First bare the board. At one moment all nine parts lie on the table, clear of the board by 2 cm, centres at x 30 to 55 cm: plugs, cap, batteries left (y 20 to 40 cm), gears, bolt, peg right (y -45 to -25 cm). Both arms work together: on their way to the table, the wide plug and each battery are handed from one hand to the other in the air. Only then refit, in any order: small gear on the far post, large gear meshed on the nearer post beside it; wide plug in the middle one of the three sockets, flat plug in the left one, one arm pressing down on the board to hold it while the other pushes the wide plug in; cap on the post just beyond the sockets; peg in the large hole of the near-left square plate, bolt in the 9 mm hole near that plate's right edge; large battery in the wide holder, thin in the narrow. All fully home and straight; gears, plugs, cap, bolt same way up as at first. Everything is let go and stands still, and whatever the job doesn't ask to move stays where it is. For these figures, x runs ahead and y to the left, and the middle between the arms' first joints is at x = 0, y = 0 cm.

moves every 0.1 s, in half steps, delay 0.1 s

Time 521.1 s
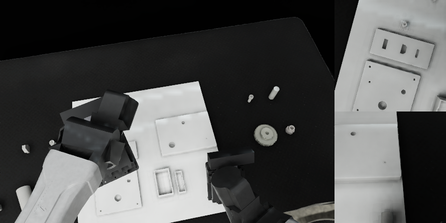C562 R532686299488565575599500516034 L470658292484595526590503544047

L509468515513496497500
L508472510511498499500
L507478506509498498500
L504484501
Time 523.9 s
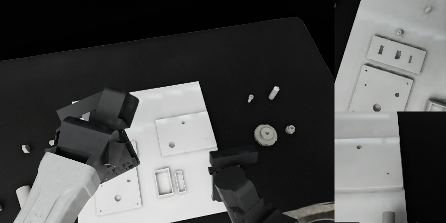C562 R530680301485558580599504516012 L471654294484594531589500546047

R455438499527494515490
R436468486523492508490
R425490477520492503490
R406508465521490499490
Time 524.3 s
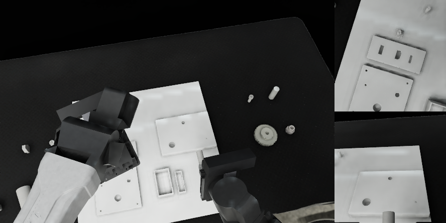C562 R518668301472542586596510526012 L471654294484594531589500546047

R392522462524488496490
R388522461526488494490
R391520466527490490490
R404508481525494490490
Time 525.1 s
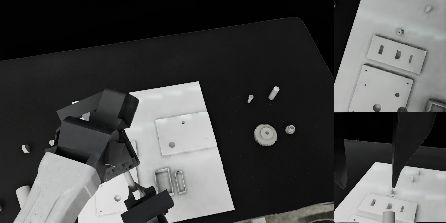C562 R477670292453519586588502548012 L471654294484594531589500546047

R466498528503506497490
R487502519501506496490
R500508515501506496490
R510510511499506496490
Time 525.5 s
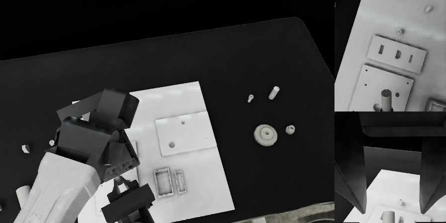C562 R470669295452517586588502548012 L471654294484594531589500546047

R510510511499506496490
R508508510499506496490
R508506510501506496490
R506504508
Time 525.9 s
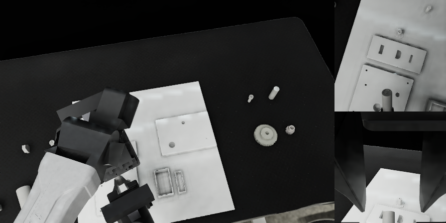C562 R470670295453518587588501547012 L471654294484594531589500546047

R505504505
R503500505
hold
hold
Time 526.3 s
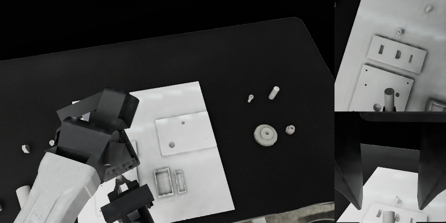C562 R471670295455518587589499546012 L471654294484594531589500546047

hold
L495514505
L490528508
L485546511
L483556510
L481554512496500499500
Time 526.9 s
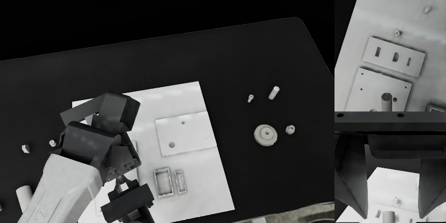C562 R471670296455518587589499546012 L471658296485593533589498546047

L479552511
L481546510494500500500
L486544507492502500500
L488540505492502500500
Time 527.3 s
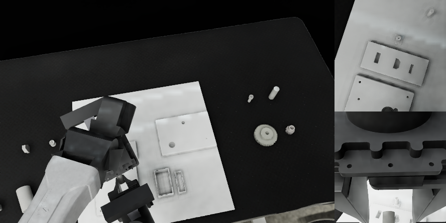C562 R471670296455518587589500546012 L470663298485593535588497547047

L486540505489502501500
L487538501489500501500
L489536501489500501500
L490532499489500501500
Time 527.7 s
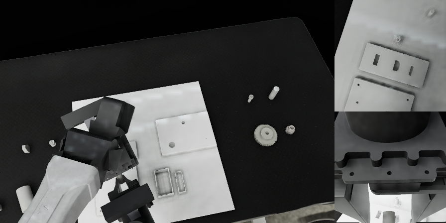C562 R471670296455518587589500546012 L469665298485593535589497546047

L490530499489500501500
L489530501489500501500
L489530501489500501500
L492524500492500500500
L498510501
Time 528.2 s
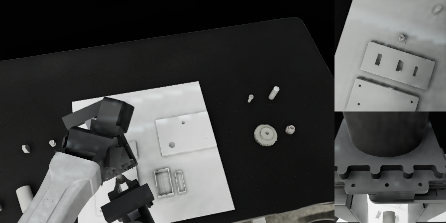C562 R471670296455518587589500546012 L468668298485594531588499547047

hold
hold
hold
L500498502502500500460
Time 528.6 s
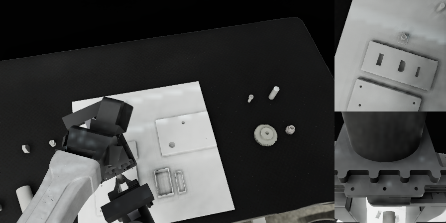C562 R471670296455518587589500546012 L468669298485594531589499546047

L500498502502500500460
L500498502502500500468
L498498500500500500488
L500498500500500500489
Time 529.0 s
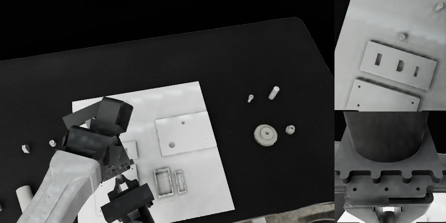C562 R471670296455518587589500546012 L468669298486594531589499546012

L500498500500500500489
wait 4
R500500500498500500537
R500500500500500500537
R500500500500500500531
R500500500500500500510
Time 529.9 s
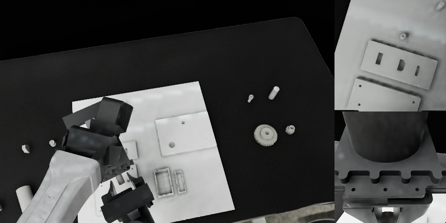C562 R471670296455518587589500546044 L468669298485594530589499546012

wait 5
R506502485
R513504472
R530508456
R543512439498500500500
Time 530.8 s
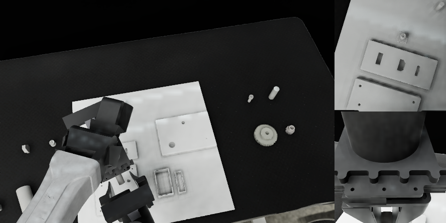C562 R472671295455518588589499546049 L468669298485594530589499546012

R560506451494504500500 L495496513
R569494474491508504500 L487496526
R591490501483514502500 L476498531
R608494515479516501500 L465504524494502499490
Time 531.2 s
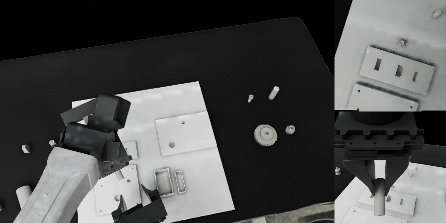C562 R480673288457523588589497545049 L467668301486594532588498547012

R627492528474520504500 L451508506489504495490
R633494530469518507500 L440510493485504492490
R633498528467514506500 L413514478480506489490
R630500525467512508500 L394518471475508485490
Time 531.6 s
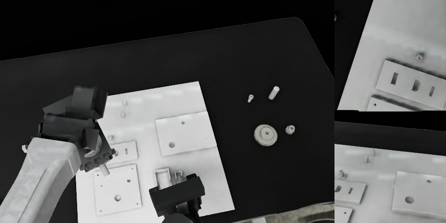C562 R504671295473536589595497530049 L457668302487595527587499549012

R625506522467510506500 L382522468473510483490
R623510519466508506500 L382522468472512480490
R620514516464506503500 L402522473476514481490
R614506521467504502500 L419522479480514482490
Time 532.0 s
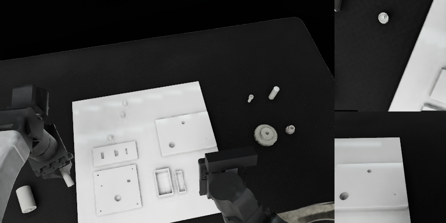C562 R531672302489553584599500513049 L435671297494599510586499551012

R606490529472502503500 L445538482479514484490
R604478539476500504500 L461552482477512484490
R594482537479498503500 L484568481477510486490
R585492532477496500500 L499574481476508488490
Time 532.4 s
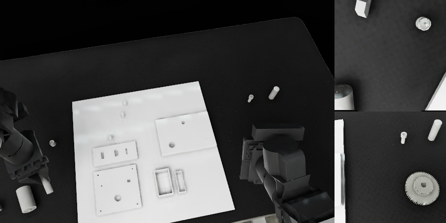C562 R555672307501568573600500499049 L425677294503600498587499549012

R562502524481492501500 L506560485482506491490
R547504525485492502500 L507544487485504494490
R522516528491490502500 L506526493491502496490
R506528533495490503500 L505518495495502497490
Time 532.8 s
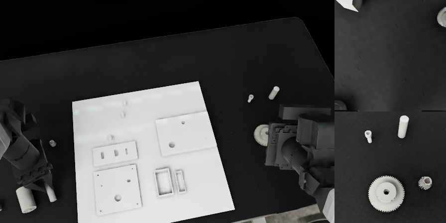C562 R569673312504576565600499495049 L424686291507599488588500547012

R495530528499490504500 L505516497
R494524523499494504500 L505514495495502497490
R492510515501494502500 L505514495495502497490
R491502510501494502500 L505512497
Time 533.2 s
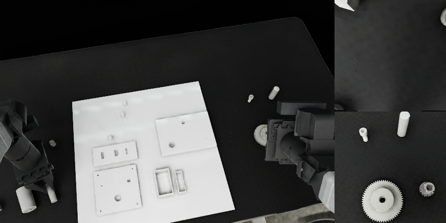C562 R570678315503578563600499497049 L425688291507599487588500547012

R492496508503494503500 L503508497
R492496506503496503500 L503506497
R492496506503496503500 L503506497
R493496504 L503506497
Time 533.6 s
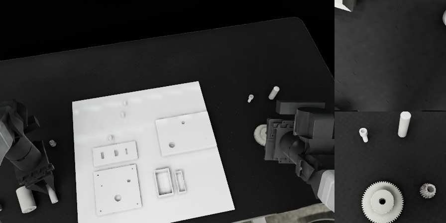C562 R570678316503577563600499497049 L425688291508599486589500546012

R493498502 L503504497
R495498503 L502502499
R495498503
hold
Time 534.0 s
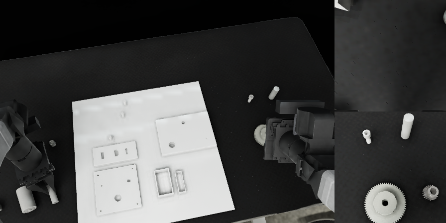C562 R569678316501577564600500499049 L425689290508599486589499546012

hold
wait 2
L500500500500500502523
L500500500500500502523
L500500500500500500521
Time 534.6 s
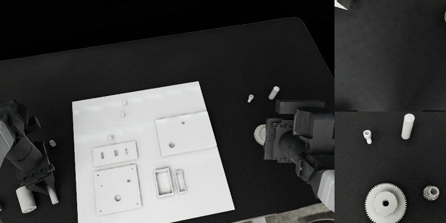C562 R569678316501577564600500499049 L425689290508599485589499546023

hold
hold
hold
hold
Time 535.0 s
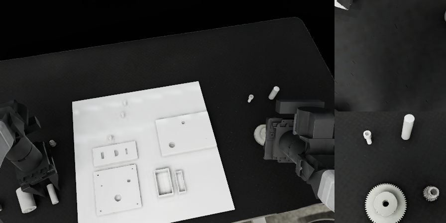C562 R569678317501577564600500499049 L425689290508599485589499546034

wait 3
L499484504506500501500
L498470508510500502500
L498444514519500507500
L497418518527502509500
L501408511538500514500
L504414499541500517500
L516440469540500521500
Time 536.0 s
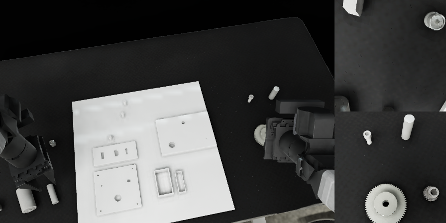C562 R569678317501577564600500499049 L424680293505600499589496546034

L526466449539498525500
L536476425546496530500
L539474413555494537500
L536470410555492537500
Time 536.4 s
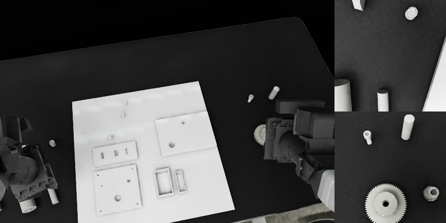C562 R569678317501577564600500499049 L429676287492596527590495543034

L527474418549490533500
L514494438538488528500
L504512452529486522500
L490536475517488515500
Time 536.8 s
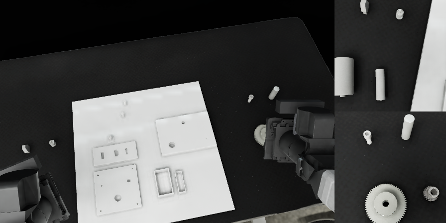C562 R569678317501577564600500499049 L435671278478581554591497541034

L482550491508488510500
L482550497502492507500
L484550492497494503500
L489536485495494503500
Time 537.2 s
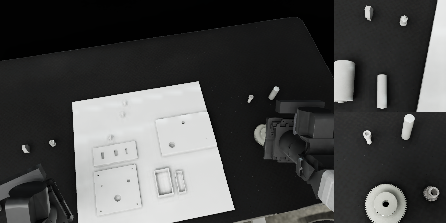C562 R569678317501577564600500499049 L434676279473576560590498544034

L492524483496496501500
L492516483498496501500
L492514483
L492514483
L492514483
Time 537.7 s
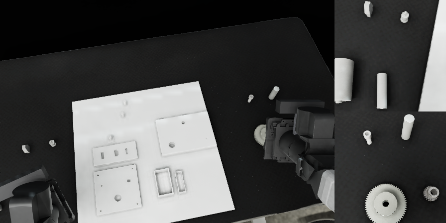C562 R569678317501577564600500499049 L434678279473576559590498544034

L493510486
L494502492
L496498499
L498496501
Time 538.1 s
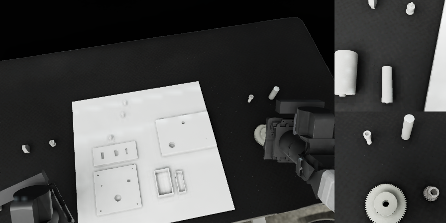C562 R569678317501577564600500499049 L433681277472577557589499545034

L500494502
L500496500
hold
hold
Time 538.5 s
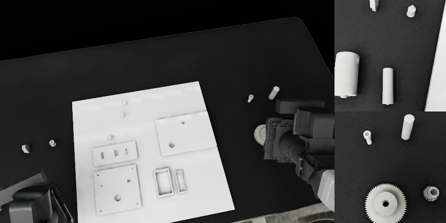C562 R569678317501577564600500499049 L433680277471577558589499545034

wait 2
R500500515 L492500515
R498500531 L485502527
R497500551 L473504547
R496500563 L469502564
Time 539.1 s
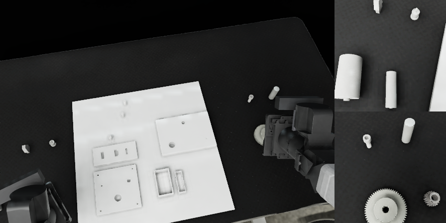C562 R569678320501577564600500499049 L431681278470577557588500547034

R496506557 L473496572
R494512546 L481498567504506499500
R493524521498498500500 L497512545502506499500
R492532506 L505522528500506500500
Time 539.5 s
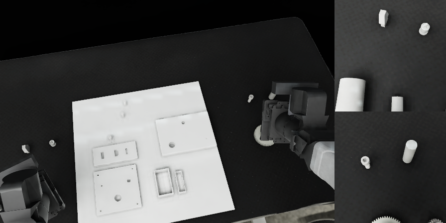C562 R569679329501576565600501498049 L425683285468576556587501549034

R493528496 L508520518500506498500
R495528488 L510522511499506498500
R494530482 L514524503497508497500
R495534478494498499500 L513528497492506498500
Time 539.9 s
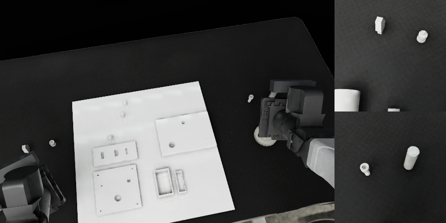C562 R569681332501575567600501498049 L425684289468574559587499549034

R494534474492498500500 L514526495492506498500
R493534469490498499500 L511522497492506498500
R495532472490498499500 L511518499495506497500
R495532472490498499500 L511518499495506497500
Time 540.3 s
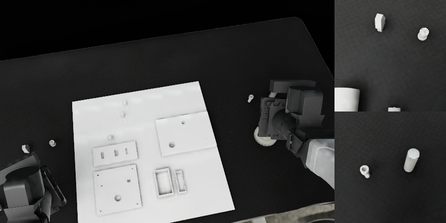C562 R569681333501574567600501498049 L425685288468575558587500549034

R495530472490498499500 L513518499495506497500
R495530472490498499500 L513518499495506497500
R495524478492498500500 L509514498494506499500
R495514486 L508508500
R498506493 L506504501
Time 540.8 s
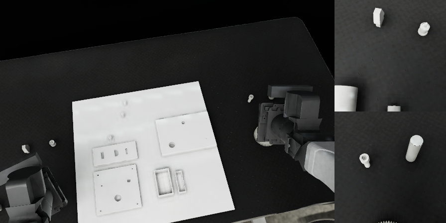C562 R568684330500576565600501499049 L425687288469576557588500548034

R499502496 L504500501
L503498503
hold
hold
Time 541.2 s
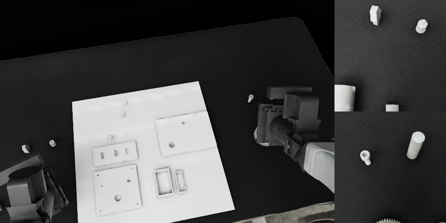C562 R568685329500577564600501499049 L426687288470577557588500547034

hold
hold
R500500498500498500460 L500498502502500500466
R500500500500500498460 L500498502502500500466
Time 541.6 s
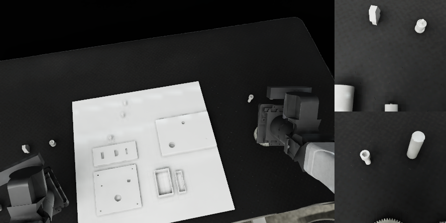C562 R568685329500577564600501499041 L426687288470577557589500546027

R500498500500500498466 L500498502500500500481
R502498500500500498471 L500498502500500500489
R502498500500500498471 L500498502502500500489
R502498500500500498471 L500498502502500500489
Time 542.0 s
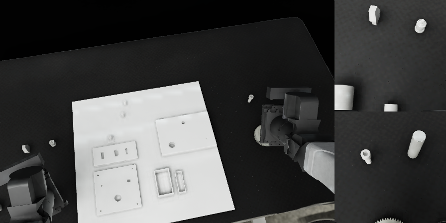C562 R568685329500577564600501499030 L426687288470576557589500546012

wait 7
R501482504506500500490
R500464506510500501490
R499432510520500501490
R497400518529500501490
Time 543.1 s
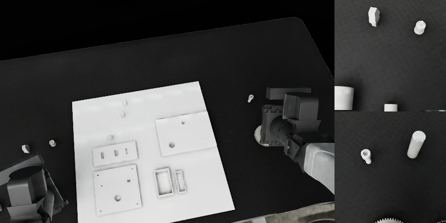C562 R568684329500576565600500500030 L426687288470576557589500546012

R479396524531496502490
R463410524527492501490
R434438524518486503490
R415454526514484503490
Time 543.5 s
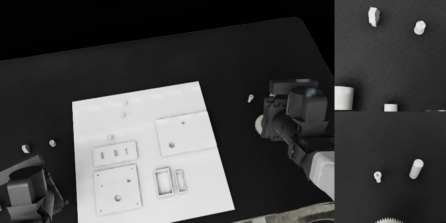C562 R564672331498568573600499503030 L426687288470576557589500546012

R384454534511478505490
R361452543511476505490
R345458547511474507490
R343472542507474506490
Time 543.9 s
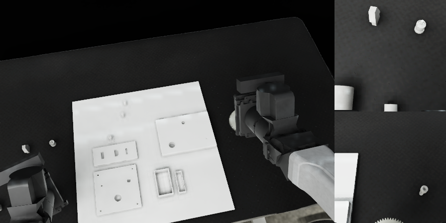C562 R544668333487566574598498519030 L426687288470576557589500546012

R344478538502474507490
R341474540502472507490
R339470541504472507490
R337468541506472508490
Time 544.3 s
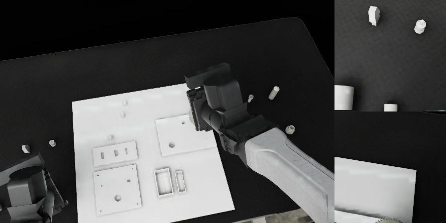C562 R518667337473566570593498537030 L426687288470576557589500546012

R335470538506470508490
R334474536504470507490
R343476534504470507490
R349476532504470507490
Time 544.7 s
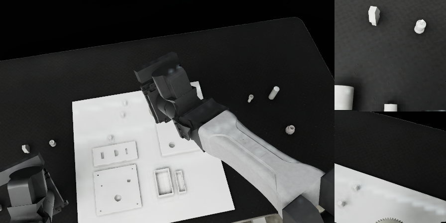C562 R492665342462566565586498552030 L426687288470576557589500546012

R376484526502472507490
R395490523500476506490
R426516514497482503490
R448540509493488502490
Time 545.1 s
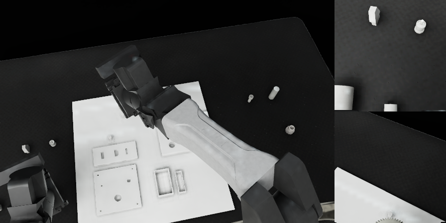C562 R473665345455566560578498562030 L426687288470576557589500546012

R467554502492492500490
R475556500490494499490
R477538500494496500490
R479520503495496503490
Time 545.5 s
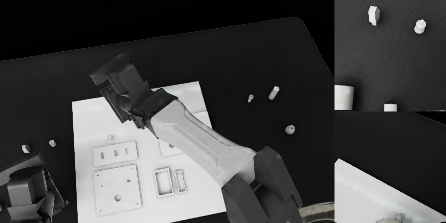C562 R471675344456570556577498564030 L426687288470576557589500546012

R478506507499496506490
R477500509500496506490
R479498509500498506490
R479496509500498508490
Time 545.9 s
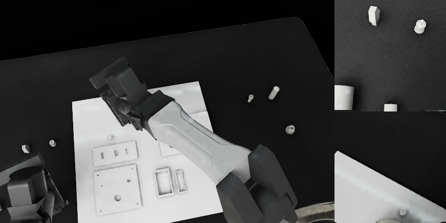C562 R470678343457572554577497564030 L426687288470576557589500546012

R479494509500498508490
R479492509500498508490
R479492509500498508490
R479492509500498508490
R484496504500498506490
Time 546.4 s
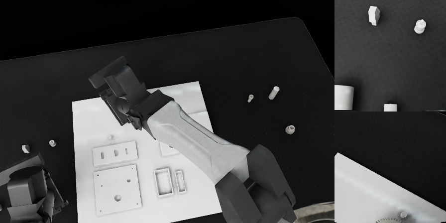C562 R469677344456572554576498564030 L426687288470576557589500546012

R489498501
R493500502
R493498502
R495498503
